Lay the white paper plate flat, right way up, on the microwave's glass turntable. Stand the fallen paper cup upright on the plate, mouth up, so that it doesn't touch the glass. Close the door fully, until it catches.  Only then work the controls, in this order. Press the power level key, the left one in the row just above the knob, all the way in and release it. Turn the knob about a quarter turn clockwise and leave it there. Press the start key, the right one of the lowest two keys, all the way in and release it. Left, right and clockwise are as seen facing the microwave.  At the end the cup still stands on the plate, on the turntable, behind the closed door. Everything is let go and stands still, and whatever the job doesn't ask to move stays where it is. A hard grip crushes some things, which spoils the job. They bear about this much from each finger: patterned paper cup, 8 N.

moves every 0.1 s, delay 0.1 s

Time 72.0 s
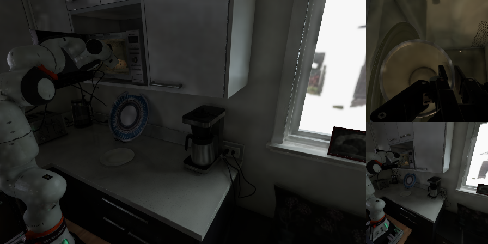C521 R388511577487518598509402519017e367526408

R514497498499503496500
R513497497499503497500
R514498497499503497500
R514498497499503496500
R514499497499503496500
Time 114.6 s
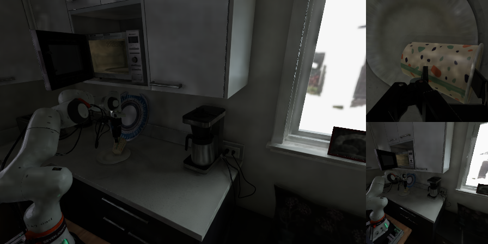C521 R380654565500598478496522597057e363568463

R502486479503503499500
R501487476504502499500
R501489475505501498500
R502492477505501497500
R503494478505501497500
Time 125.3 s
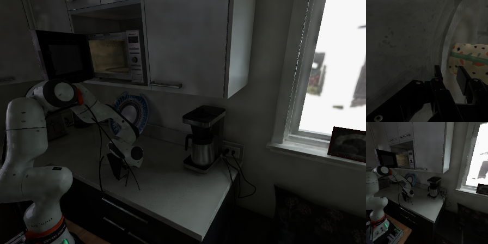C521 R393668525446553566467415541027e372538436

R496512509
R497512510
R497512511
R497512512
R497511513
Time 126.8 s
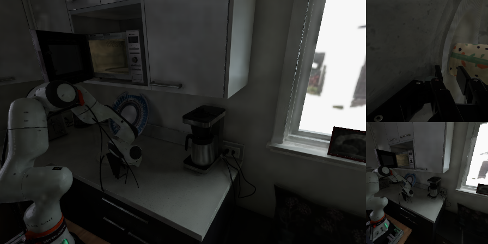C521 R391670530447553566466415540026e371540439

R500505497
R499501499496502503500
R499496502494504505500
R499494503492506508500
R498492504491507509500
R497492503492502509500
R496492502494497509500
R495493501494491510500
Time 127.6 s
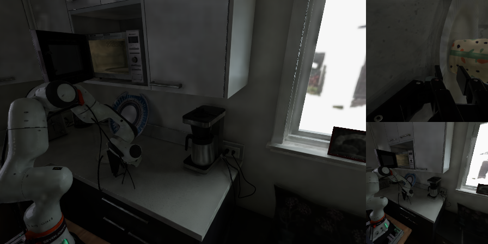C521 R390669531446553566475416548027e371541440

R496494501494488511500
R499495500494486511500
R500497500494486511500
R499497500494486510500
R498497500493487509500
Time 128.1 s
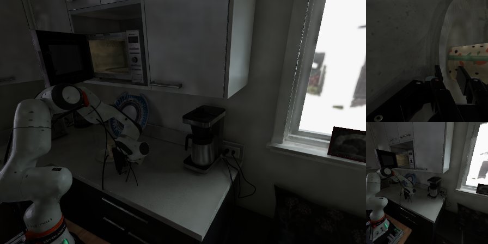C521 R388669533432550555476415548027e372545445

R497495500497488503500
R497493499501488498500
R496494497504489493500
R496494495506488491500
R497494494507489489500
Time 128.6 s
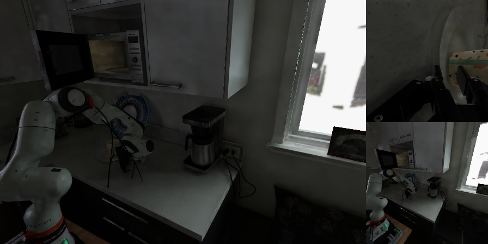C521 R387669535426549546470415543027e374549449

R498495494508489488500
R498494494507495489500
R497493494505501491500
R497493494505507492500
R496493494506512494500
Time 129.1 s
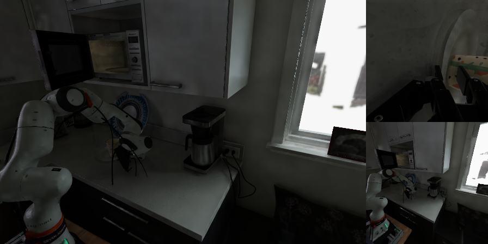C521 R386670537429554545457416532026e372548449

R494493492507514495500
R494493491507514495500
R493493490506513495500
R492494490506512495500
R492493491502510500500
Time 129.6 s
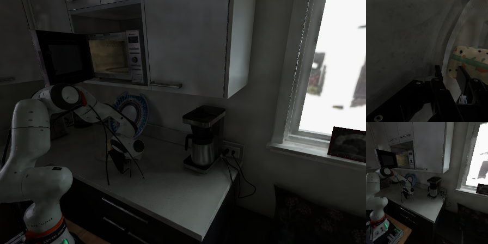C521 R386669540442554561456416532026e369544444

R492492491499509505500
R492491491497508510500
R493490493496508512500
R493490492496506511500
R493490492498503508500
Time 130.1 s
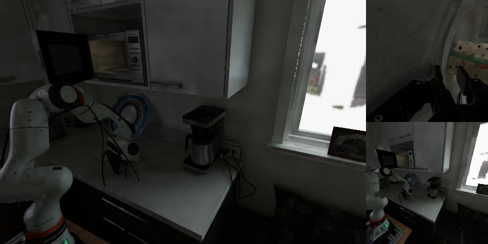C521 R385669541447552567462415536026e368543443

R495490491499502506500
R496490491499501505500
R496490491499501505500
R496490491499501505500
R496490492500501504500
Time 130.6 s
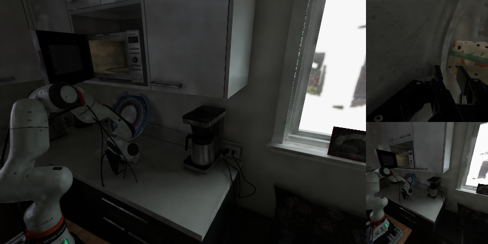C521 R385669540446551567466414538027e368543443

R497490493
R498490494
R498490496
R500491498
R500493500
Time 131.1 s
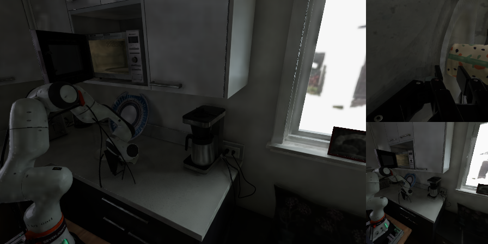C521 R384668538446550568469413539027e369542441

R500497500
hold
R500503500
R500503500
R501503500
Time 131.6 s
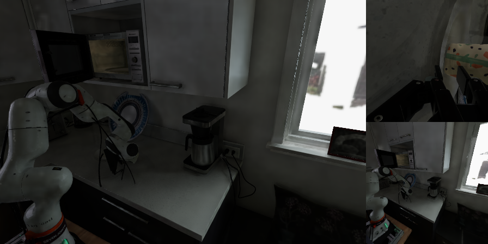C521 R384666538445549568469413538027e370540439

R501503501
R501503501
R501503501
R501503501
R501503501
R501502501
R501502501
R501502501
R500505501498500499500
R500508501497500498500
R499509502497500498500
R499510504497500497500
R499509505498499498500
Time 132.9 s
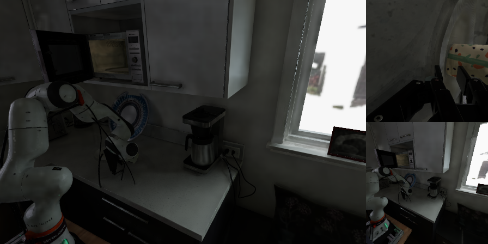C521 R384668538446551567468414540027e369541440

R499509506
R499507507
R498506508
R498504508
R497503508
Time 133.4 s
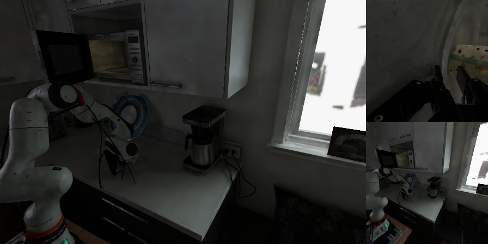C521 R383670538446553566467415541027e369541441

R498503507
R499503506
R499503505
R500503505
R500503504
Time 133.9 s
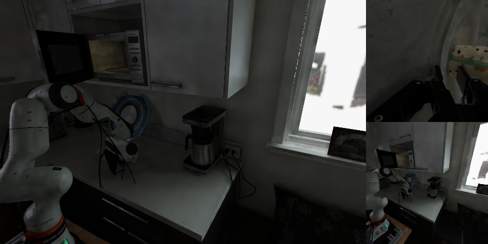C521 R383670539446553566467415541027e369542441

R499503503
R500503502
R500503501
R501503500
R501503499
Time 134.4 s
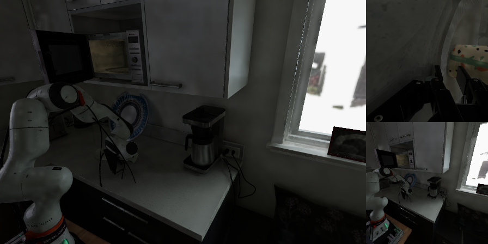C521 R382670541446553565466415541026e368542442

R501503499
R499500501500501500474
R498497503501501501474
R497494503502501502475
R498489505505501503492
R499485504506501505500
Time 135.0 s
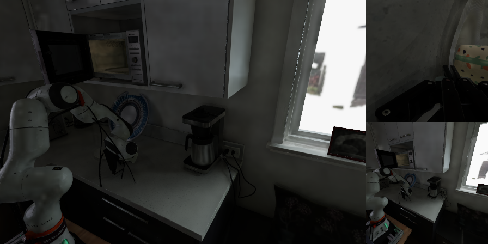C521 R382670541446553565466415541005e368543442

R499483504508501506500
R501485502507501505500
R503488501506501503497
R503490499505501502497
R503491499505500501497
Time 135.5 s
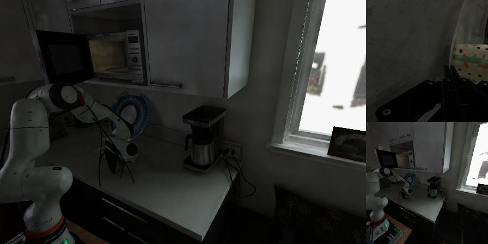C521 R381668542444549567470413539004e368543442

R503491499505500501497
R503491499505500501497
R503493499504501500497
R502495498
R499496497
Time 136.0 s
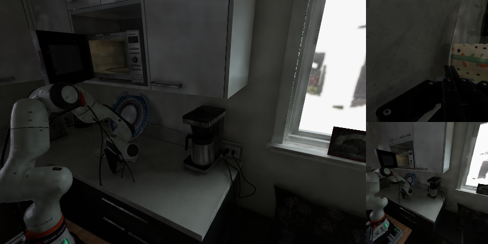C521 R382667542444546569471411536003e369543442

R498497497
R497496498
R497496498
R498497498
R498497498
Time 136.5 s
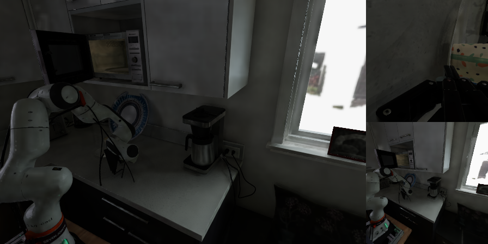C521 R382667542444546569471411535003e369542442

R499498499
hold
hold
hold
hold
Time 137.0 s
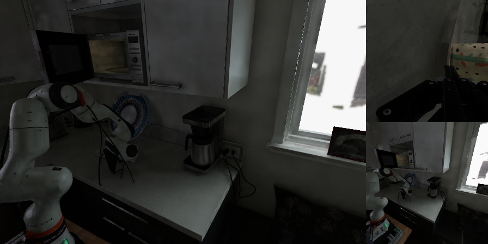C521 R381666542444546569471411535003e370542441

hold
R501498500501499501498
R501495500501499502498
R501490500503499503498
R501485499505499504498
R502479497506499506498
R503475494507499507499
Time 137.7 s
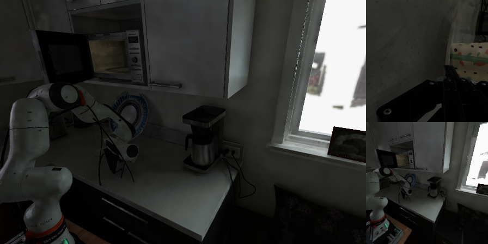C521 R382664542443543570473410533002e370541440

R504474492508499507499
R504473491507499506499
R503476492506499506499
R502479493505499505499
R500484494504498504499
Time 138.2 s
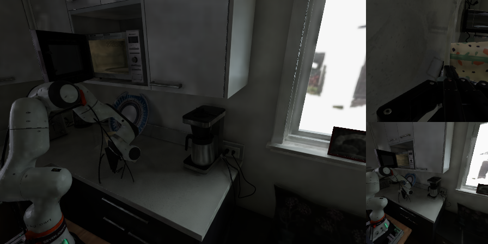C521 R384657540442534574479406526001e373539438

R499490495502498502499
R498493496
R497494497
R498495497
R498495497
R498496497
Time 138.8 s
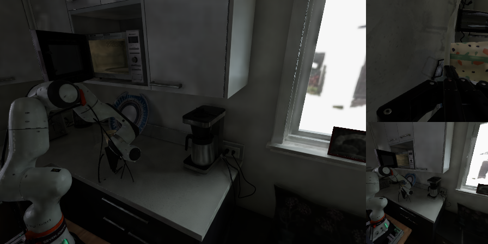C521 R384655539441531574480405524001e374539436

R499497498
R499498499
hold
hold
hold
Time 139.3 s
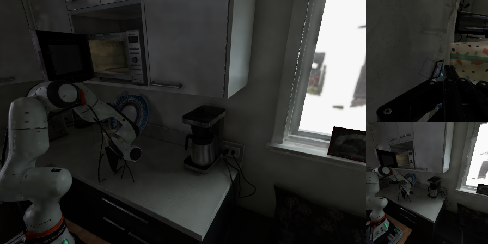C521 R384653539440531574480405523001e374538436

hold
hold
hold
hold
R502494496500500501499
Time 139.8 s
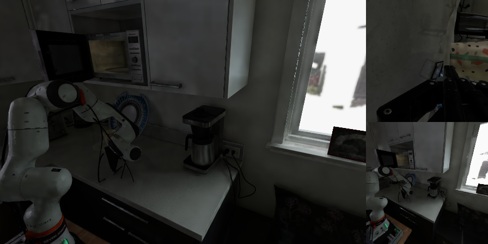C521 R384653539440531574480405523001e374538435

R502488493
R503477486501498502499
R503467481502497502499
R504455475503496503499
R504447471503496504499
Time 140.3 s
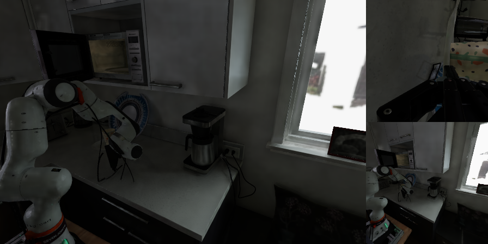C521 R384649535437530572480405523001e375535431

R505438465504496504499
R506431461504495505499
R507426460505495505499
R508424460505496504499
R508423462504496504499
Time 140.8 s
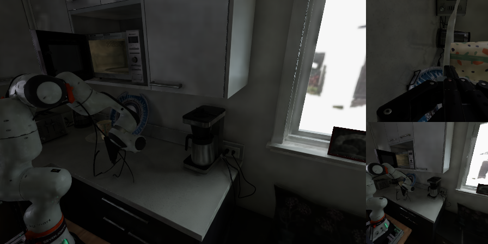C521 R386628523430526567483403519001e378528410

R508423463504497503499
R509423465503497503499
R510424466503497502499
R511424468503498501499
R512425470503498501499
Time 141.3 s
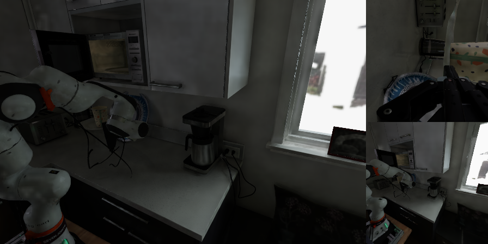C521 R389600509425521563486402516001e378526383

R513424472
R514424474501498499499
R514423476
R514423478500498498499
R514423480
